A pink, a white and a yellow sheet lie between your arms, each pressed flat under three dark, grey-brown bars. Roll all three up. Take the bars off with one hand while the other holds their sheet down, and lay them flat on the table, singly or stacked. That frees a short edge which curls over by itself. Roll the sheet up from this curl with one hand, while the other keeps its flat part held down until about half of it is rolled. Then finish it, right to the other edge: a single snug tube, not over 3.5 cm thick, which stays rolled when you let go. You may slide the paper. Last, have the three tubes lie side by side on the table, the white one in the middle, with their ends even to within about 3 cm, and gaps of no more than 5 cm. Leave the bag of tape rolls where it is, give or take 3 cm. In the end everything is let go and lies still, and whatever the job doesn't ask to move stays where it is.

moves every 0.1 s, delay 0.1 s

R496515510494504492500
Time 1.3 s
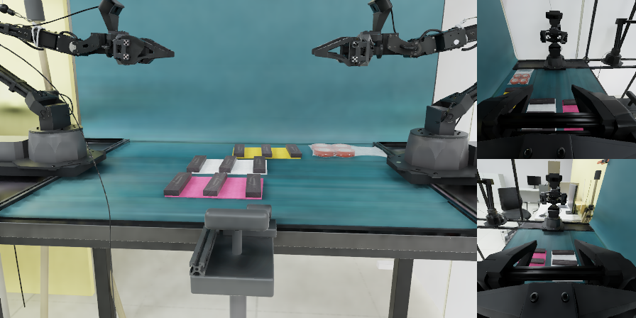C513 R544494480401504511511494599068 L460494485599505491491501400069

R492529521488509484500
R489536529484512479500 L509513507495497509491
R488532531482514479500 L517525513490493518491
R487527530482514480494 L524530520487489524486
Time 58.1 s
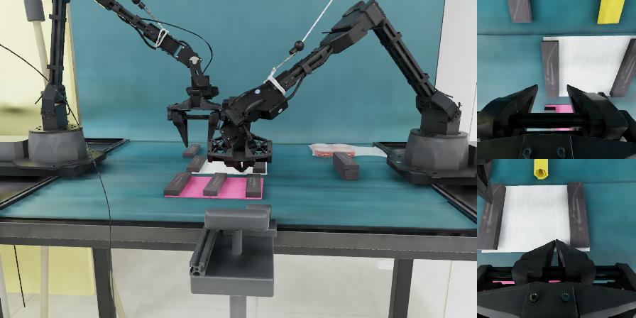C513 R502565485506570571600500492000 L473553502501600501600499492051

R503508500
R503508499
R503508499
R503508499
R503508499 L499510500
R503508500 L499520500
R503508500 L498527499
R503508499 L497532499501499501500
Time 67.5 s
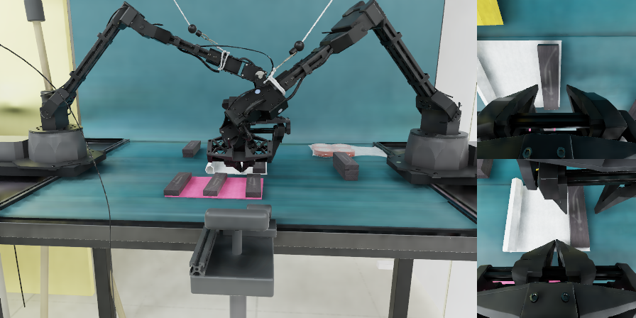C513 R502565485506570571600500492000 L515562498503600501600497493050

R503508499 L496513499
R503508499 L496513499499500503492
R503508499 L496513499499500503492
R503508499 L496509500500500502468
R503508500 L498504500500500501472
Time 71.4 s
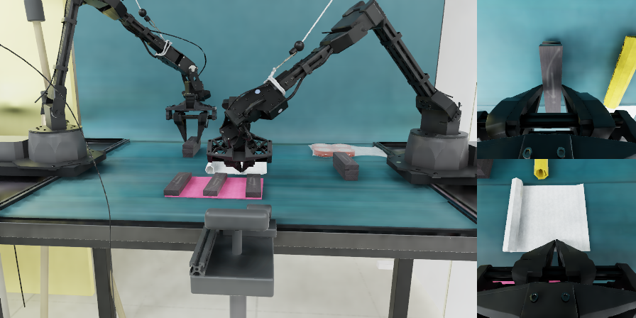C513 R502565485506570571600500492000 L465559544501600501600499493032

R503508499 L499500500500501501515
R503508499 L500485499500500500512
R503508499 L502468499
R503508499 L510466490506498490505
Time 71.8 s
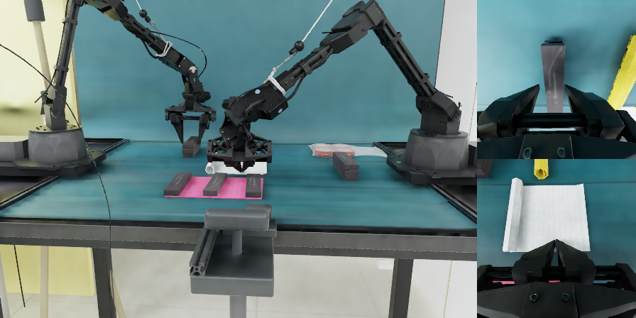C513 R502565485506570571600500492000 L463559543498600500600502492045

R503508499 L520470483512497480505
R503508499 L524480473513496473508
R503508499 L526486467512497471506
R503508499 L526487466509496470509
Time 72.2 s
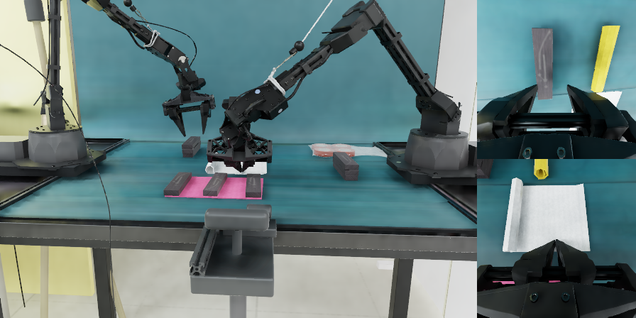C513 R502565485506570571600500492000 L468551537519598511598481495053

R503508499 L525487465507496469506
R506498499499495498500 L525487464504497468509
R510487499500491498500 L525488464502498468506
R518486499500483499500 L526489463499498469505
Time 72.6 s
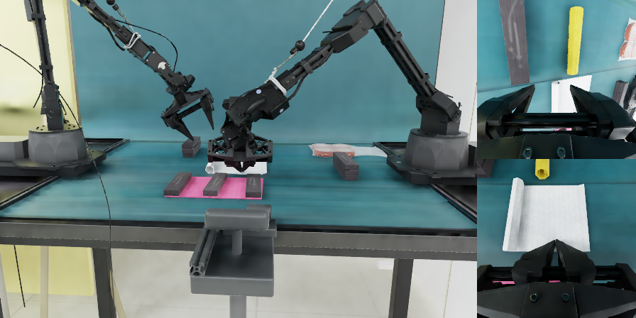C513 R503565486504570571600498496000 L477549522555581518583444497065

R522486497500476500500 L526491461496499469500
R524486494499470501500 L527492459493500469500
R525488493498468501500 L526495457491502471500
R516491495498479501500 L517497471494502481500
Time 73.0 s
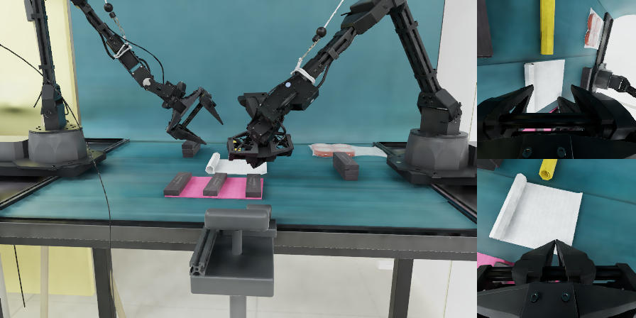C513 R511562485486570570597498522000 L485546510578560515561421504067

R507494497499490501500 L508498486497501491500
R502496498500496500500 L502499498
R501496498
R500496497
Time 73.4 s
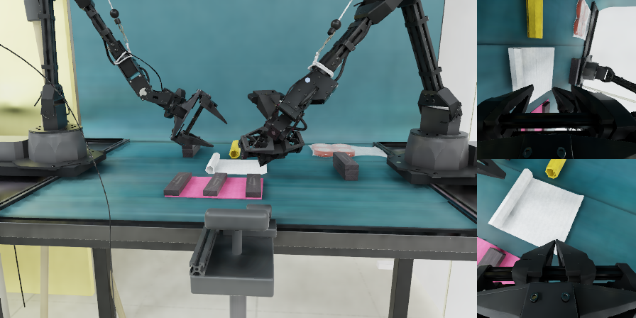C513 R514562485477571566594498534000 L488546505585552511551414506067

R500496497
R500497497
R500499499
R500499499
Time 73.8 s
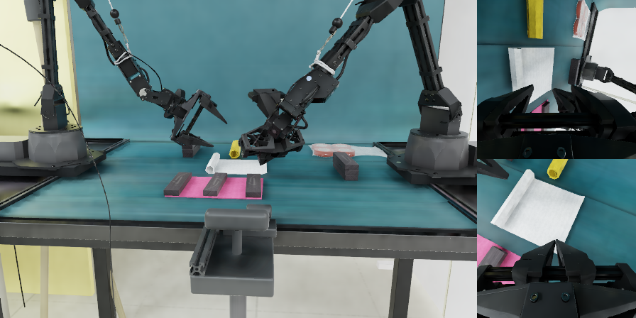C513 R514561484476571566593499536000 L488546505585551511551414507067

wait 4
R500505500
R500509499 L500500502
R500513500 L501505502
R500517500 L502512501
R501520501 L503516501
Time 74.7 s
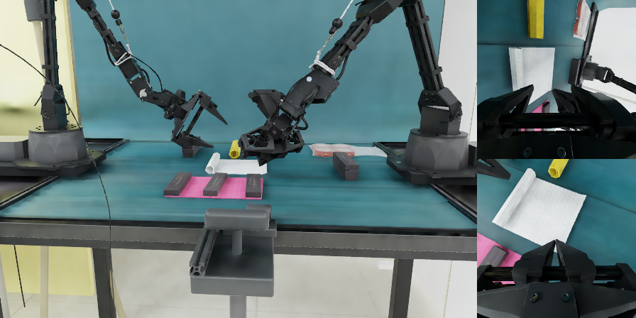C513 R513562484475571566593500536000 L488547505585551511551414507067

R502521501 L503517501501501500500
R502516501 L504516501
R502511501 L504515501
R503509501 L504508501
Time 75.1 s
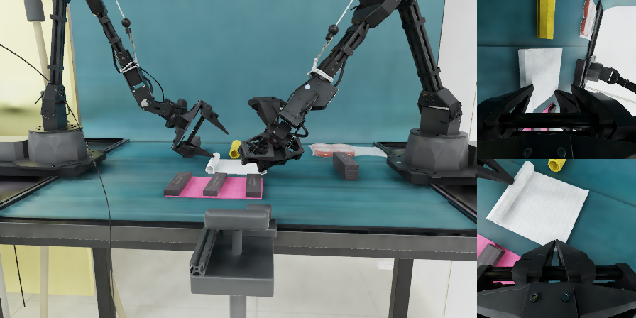C513 R513565484475571566593500536000 L489554505585551510551414506067

R503509501 L503504501
R502508501 L501504502
R503509501 L500504501
R503508501 L500504502
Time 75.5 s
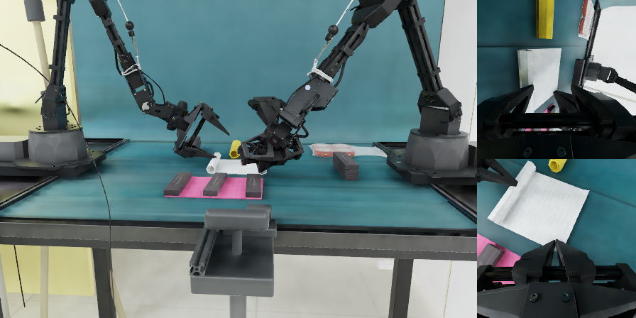C513 R513565484475571566593500536000 L490553505586550510549413506066

R503508501 L500504502
R503508501 L500504502
R503508501 L500504502
R503508501 L500504501
R503508501 L500504502
R503508501 L500504502
R503508501 L500504502
R503508501 L500504501
R503508501 L506504501
R503508501 L512504501
R503508501 L515504500
R503508501 L516505499
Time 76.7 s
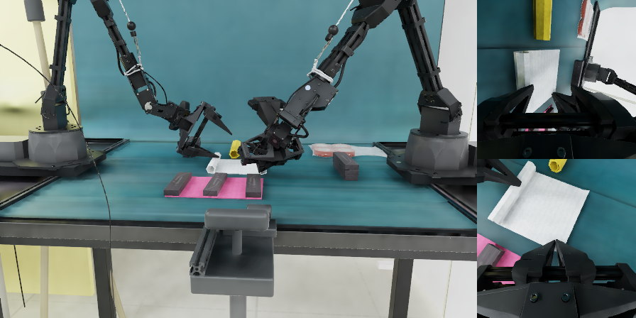C513 R513565484475571566593500536000 L492553505586549511549413507066

R503508501 L516505498501502502500
R503508501 L516505498501503502500
R503508501 L514506498501502503500
R503508501 L514506498501502503500
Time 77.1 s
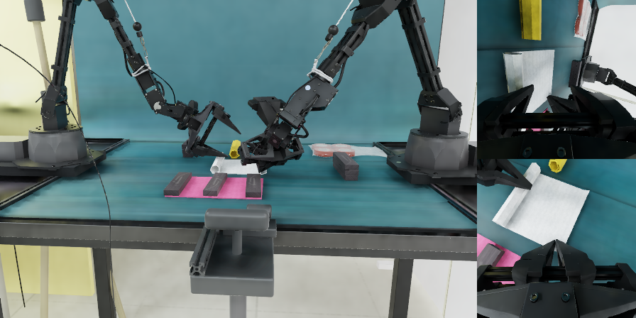C513 R513565484475571566593500536000 L498553505587549510548413506066

R503508501 L514506498501501503500
R503508501 L515505498501502503500
R503508501 L515504498501502502500
R503508501 L515505498501502502500
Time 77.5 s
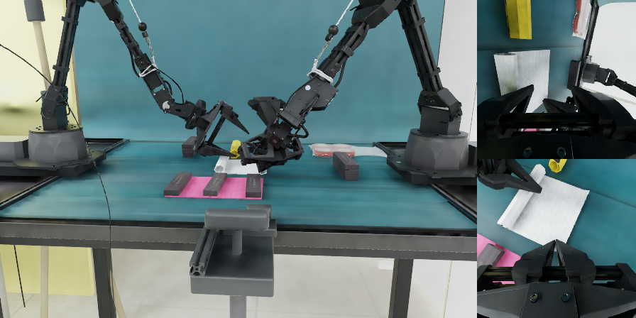C513 R513565484475571566593500536000 L503553504587549509549413506066

R503508501 L515506498501501503500
R503507501 L515506499500501503500
R503508501 L515505498500501503500
R503508501 L515506498500502504500
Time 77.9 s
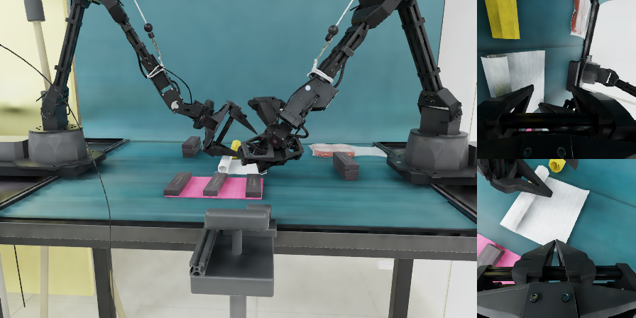C513 R513565484475570566593500536000 L509553504586549509549413505066

R503508501 L516506497500501504500
R502507501 L516505497500501504500
R502507501 L512492496
R503508501 L509479496
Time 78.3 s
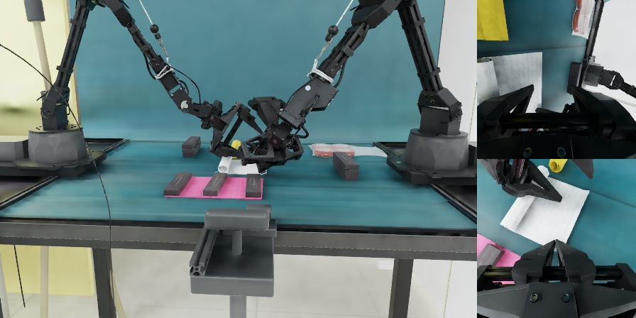C513 R513565484475570566593500536000 L513554504584553509553415505066

R502507501 L507469497
R503508501 L509459496501502497500
R503508501 L496465499501501496500
R503508501 L480477500501500497500
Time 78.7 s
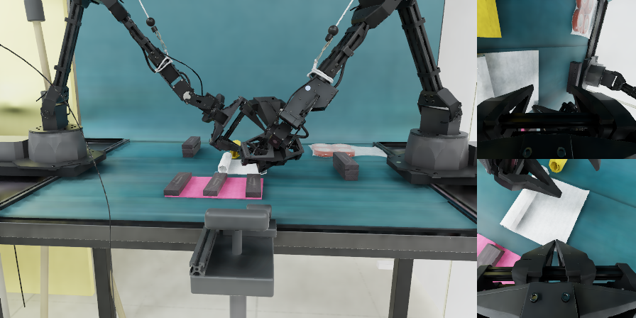C513 R513565484474570566593499536000 L513548504583556508555417505067

R503508501 L468487501
R503508501 L464492502501499499500
R503507501 L478498503
R503508502 L493504503
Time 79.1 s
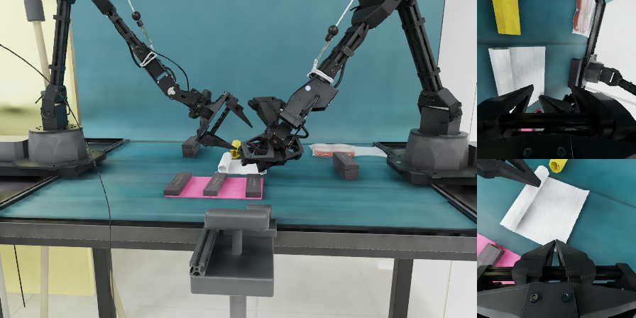C513 R513565484474570566593499537000 L503548503582556509556417505067

R503508501 L502508502
R503508501 L503513501
R503508501 L504514500
R503508501 L504515500
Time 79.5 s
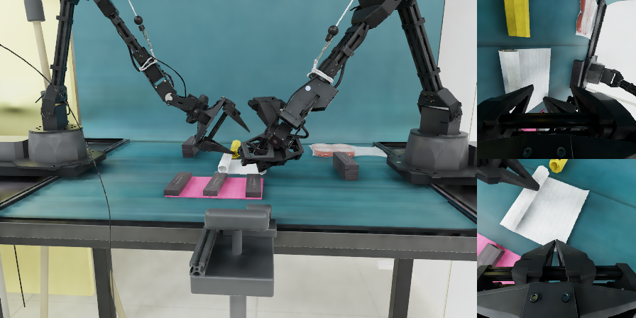C513 R513565484474570567593499537000 L502552504583555509555417506067

R503508501 L504508501
R503508501 L502504500
R503508501 L501504500
R503508501 L501504500
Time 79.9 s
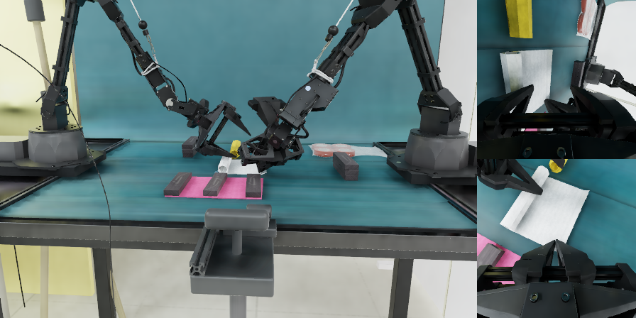C513 R513565484474570567593499537000 L503553504584553510553416506066

R503508501 L501504500
R503508501 L501504500
R503508501 L500504500
R503508501 L500504500
R503508501 L500504500
R503508501 L500504500
R503508501 L500504500
R503508501 L500504500
R503508501 L500504499
R503508501 L506504498501502499500
R503508501 L511503498501502497500
R503508501 L514503498
R503508502 L515504498
R503508502 L515505499
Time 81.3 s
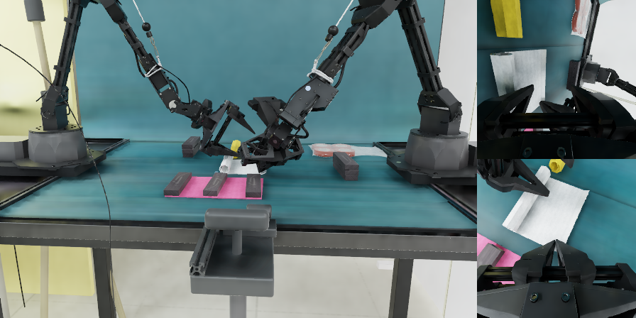C513 R513565484474570567593499537000 L508552504587549509549413505066

R503507501 L514507499500501504500
R503508502 L514507498500502505500
R503508501 L513508499500501507500
R503508502 L514508499500501507500
